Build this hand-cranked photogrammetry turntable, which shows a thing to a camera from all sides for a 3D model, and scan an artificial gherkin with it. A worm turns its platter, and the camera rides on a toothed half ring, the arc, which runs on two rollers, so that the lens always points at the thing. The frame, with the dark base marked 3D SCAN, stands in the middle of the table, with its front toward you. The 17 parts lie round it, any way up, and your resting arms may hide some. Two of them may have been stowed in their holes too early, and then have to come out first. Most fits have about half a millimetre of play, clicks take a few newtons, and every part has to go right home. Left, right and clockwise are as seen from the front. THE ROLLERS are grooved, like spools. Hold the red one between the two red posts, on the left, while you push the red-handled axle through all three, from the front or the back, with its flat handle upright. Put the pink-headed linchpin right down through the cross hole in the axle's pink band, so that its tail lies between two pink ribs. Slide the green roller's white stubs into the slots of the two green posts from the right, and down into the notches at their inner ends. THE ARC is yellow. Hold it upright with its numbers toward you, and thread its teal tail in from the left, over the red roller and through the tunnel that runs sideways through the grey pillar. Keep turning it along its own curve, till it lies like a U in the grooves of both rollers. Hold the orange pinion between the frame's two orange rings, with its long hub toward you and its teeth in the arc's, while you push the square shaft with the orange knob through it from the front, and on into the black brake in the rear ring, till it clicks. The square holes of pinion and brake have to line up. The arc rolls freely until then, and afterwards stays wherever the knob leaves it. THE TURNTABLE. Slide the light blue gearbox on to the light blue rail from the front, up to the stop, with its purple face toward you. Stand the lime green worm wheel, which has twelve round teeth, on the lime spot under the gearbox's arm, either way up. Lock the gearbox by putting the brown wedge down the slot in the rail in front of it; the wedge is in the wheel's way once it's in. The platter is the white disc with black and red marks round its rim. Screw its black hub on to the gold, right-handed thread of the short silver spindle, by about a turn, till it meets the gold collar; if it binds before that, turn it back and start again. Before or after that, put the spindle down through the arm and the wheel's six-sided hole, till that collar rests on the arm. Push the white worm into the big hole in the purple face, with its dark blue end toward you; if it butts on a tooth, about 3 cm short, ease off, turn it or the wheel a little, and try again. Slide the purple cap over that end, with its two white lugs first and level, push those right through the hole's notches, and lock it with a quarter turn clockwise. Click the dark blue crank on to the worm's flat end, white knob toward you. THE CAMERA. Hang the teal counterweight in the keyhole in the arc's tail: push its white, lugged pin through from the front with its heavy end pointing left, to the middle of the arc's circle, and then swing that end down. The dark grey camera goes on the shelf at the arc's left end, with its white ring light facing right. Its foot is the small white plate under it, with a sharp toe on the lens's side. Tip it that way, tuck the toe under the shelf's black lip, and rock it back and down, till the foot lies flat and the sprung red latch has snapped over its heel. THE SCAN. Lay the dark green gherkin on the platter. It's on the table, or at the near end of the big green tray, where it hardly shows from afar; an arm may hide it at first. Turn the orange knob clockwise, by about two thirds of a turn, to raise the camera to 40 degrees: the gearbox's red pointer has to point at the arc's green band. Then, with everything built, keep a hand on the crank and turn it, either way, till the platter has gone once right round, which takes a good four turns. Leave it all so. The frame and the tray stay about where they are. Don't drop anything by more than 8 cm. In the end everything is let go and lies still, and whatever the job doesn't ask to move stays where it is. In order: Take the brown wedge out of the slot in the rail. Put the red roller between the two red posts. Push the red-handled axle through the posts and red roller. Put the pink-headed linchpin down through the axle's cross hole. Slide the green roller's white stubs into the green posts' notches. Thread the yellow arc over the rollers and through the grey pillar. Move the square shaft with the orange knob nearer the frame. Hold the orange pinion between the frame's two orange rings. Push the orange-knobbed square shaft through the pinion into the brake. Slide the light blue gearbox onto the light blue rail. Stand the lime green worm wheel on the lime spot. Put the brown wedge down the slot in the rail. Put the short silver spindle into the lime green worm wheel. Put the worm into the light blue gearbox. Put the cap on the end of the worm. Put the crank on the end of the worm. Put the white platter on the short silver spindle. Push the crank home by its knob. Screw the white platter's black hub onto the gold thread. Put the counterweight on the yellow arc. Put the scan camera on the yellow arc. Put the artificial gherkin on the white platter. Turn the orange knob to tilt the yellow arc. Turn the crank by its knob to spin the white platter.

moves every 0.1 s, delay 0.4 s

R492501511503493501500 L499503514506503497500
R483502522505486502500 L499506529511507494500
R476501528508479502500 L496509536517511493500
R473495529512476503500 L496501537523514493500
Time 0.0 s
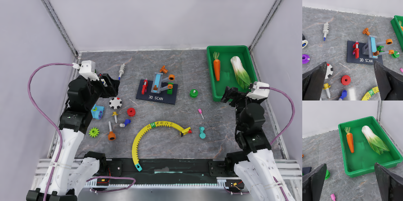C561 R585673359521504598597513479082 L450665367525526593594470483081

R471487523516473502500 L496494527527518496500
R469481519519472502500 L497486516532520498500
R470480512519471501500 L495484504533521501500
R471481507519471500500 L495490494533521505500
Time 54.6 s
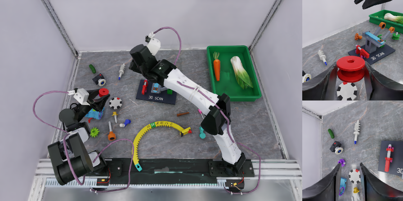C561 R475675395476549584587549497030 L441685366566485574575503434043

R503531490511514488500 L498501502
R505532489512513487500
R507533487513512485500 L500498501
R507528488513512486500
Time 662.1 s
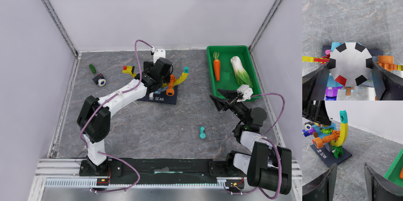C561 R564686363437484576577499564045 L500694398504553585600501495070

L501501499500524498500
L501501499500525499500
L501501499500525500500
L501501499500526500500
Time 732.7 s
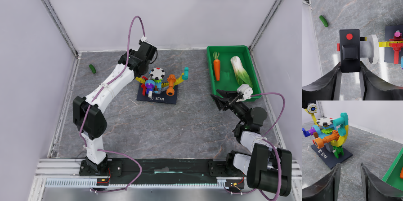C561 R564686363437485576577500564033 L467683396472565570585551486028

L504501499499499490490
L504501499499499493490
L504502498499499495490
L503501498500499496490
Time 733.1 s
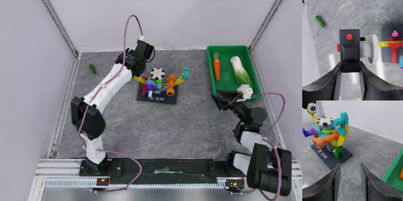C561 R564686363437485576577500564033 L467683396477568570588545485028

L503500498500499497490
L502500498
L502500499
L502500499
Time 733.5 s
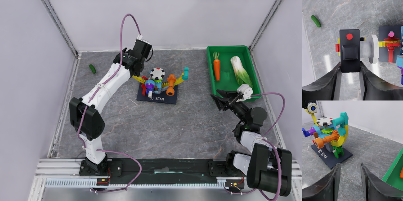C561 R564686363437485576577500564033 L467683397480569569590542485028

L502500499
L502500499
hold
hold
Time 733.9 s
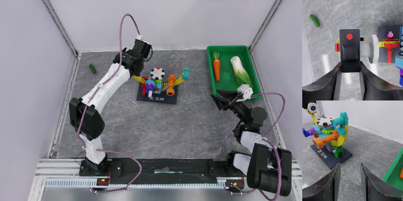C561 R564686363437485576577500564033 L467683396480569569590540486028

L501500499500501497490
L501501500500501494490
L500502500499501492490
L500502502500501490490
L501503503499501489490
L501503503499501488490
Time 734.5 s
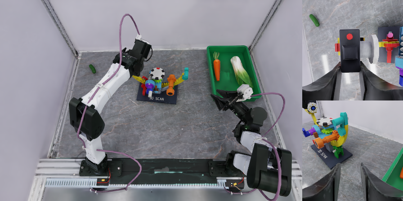C561 R564686363437485576577500564033 L467683396481570569591539486028

L500503504499501488490
L501503503499501488490
L501503503499501488490
L500504503499501488490
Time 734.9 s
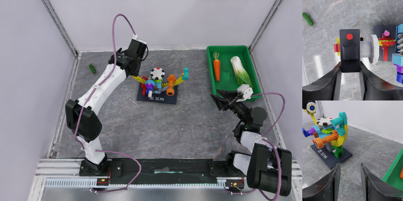C561 R564686363437485576577500564033 L466684396488572568594530485028

L500505503499501488490
L501505503498501489490
L501507502497501490490
L502510502497501491490
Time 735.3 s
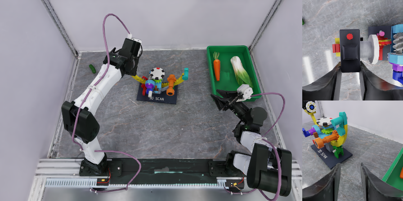C561 R564686363437485576577500564033 L466684396497574567597518484028

L502512501496501492490
L502513500496502493490
L502510501497502495490
L502510500497502496490
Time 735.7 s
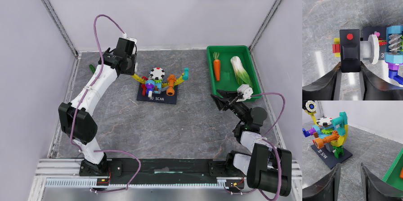C561 R564686363437485576577500564033 L465685396504575566599508485028

L503509500497501497490
L503509500497501498490
L503508500497501498490
L503508500497501498490
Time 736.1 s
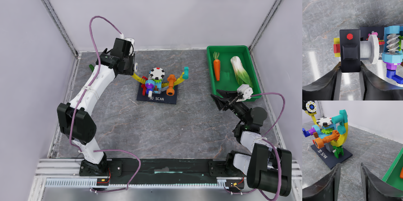C561 R564686363437485576577500564033 L465686396508576565599503484028

L503508500497501498490
L503508500
L503508500
L503507500
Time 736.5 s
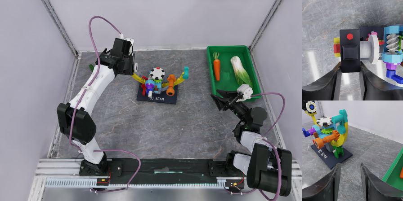C561 R564686363437485576577500564033 L465686396509576565599502484028

L503507500
L503507500
L503506499
L503505499
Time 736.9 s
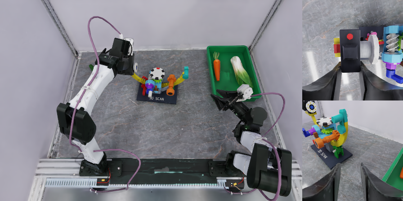C561 R564686363437485576577500564033 L465686396510576564599501484028

L501504499
L500504499
L499503499
L500502498
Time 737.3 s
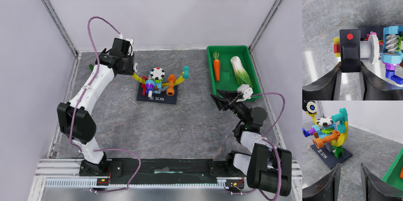C561 R564686363437485576577500564033 L465687397510576564599500485028

L499502499
L499502499
L499502499
L499502499
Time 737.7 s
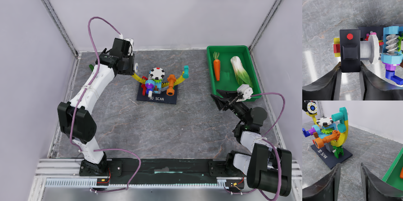C561 R564686363437485576577500564033 L465687397510577563599500484028

L499502499
L499502499
L499502499
L499502499500501501516
L499501499500501501516
L499501499500501501514
L496492503503499502500
L495484505506498502500
L495484505507498502500
L495484505506498502500
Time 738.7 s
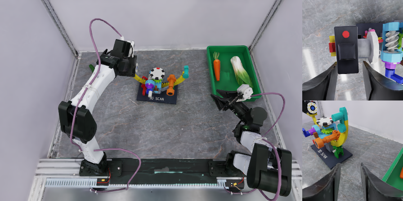C561 R564686363437485576577500564033 L466692395512580559598498482042

L496484505506498501500
L497485505506499500500
L499485504505499500500
L500488504505499499500
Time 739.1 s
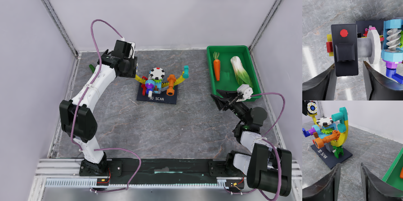C561 R564686363437485576577500564033 L466692395511580559598499483042

L501492504503500499500
L501499502
L501502501
L501503500
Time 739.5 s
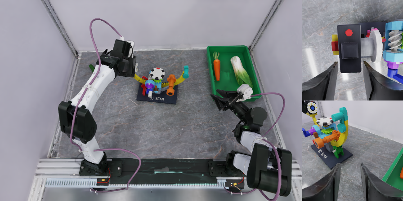C561 R564686363437485576577500564033 L465688396510578562599501484042

L501503500
L502503500
L501503500
L501503500
L501503500
L501503500
L501503500
L501503500
L501503500
L501503500
L500503500
L500503500
L500503500
L500503500
L500503500
L500503500
L500503500
L500502500
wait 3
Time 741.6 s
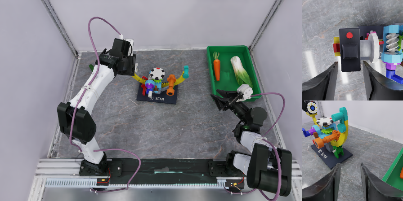C561 R564686363437485576577500564033 L465687396510577563599500484042

hold
L497494494
L495487489500499501500
L496480483
L497473476
L499460483505500498515
L502449492510499496515
L503439511517498493511
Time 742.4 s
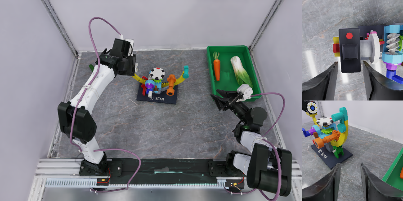C561 R564686363437485576577500564033 L465688396510578562599501484042

L505435525520497490500
L507432532523497489500
L509430539526497487500
L510433541526497487500
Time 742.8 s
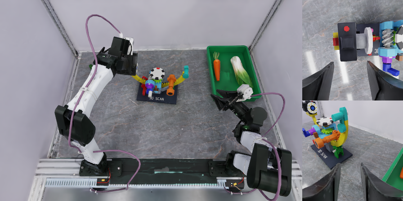C561 R564686363437485576577500564033 L466679395512574566598499482057

L508436542525497487500
L504434542525496487500
L500430541526494486500
L494432541527492485500
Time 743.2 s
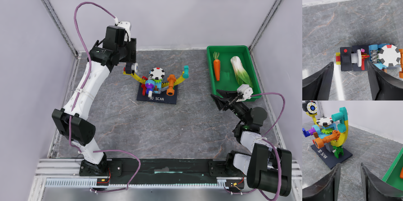C561 R564686363437485576577500564033 L470660404518555581598495482057

L490434541527491485500
L481454543522488487500
L474470545518485489500
L471483540514485490500
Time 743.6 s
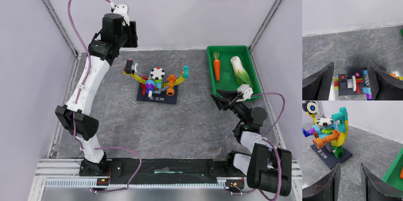C561 R564686363437485576577500564033 L472643416521534592598489482057

L470498534508484492500
L470505528506485494500
L469512525503485495500
L475508518503488495500
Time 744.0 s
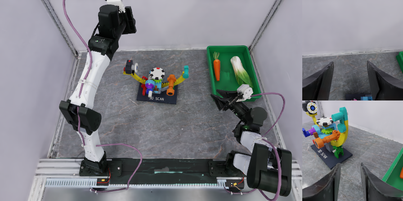C561 R564686363437485576577500564033 L468637429514517597598484488057

L474518516500488496500
L474527515498488497500
L471535516496487497500
L475527513497489497500
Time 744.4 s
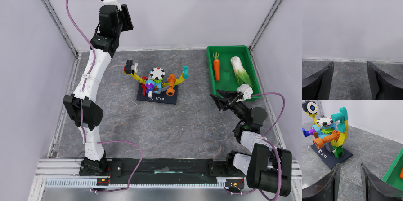C561 R564686363437485576577500564033 L462641436504515599598482498057

L474530512496489498500
L473530509496489498500
L471534509496488498500
L474527508497490498500
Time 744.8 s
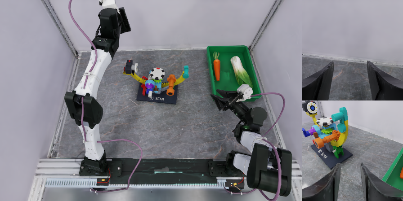C561 R564686363437485576577500564033 L457650440497519598598483507057

L473530507497490499500
L473531506496490499500
L470536505496489499500
L474527504497490499500
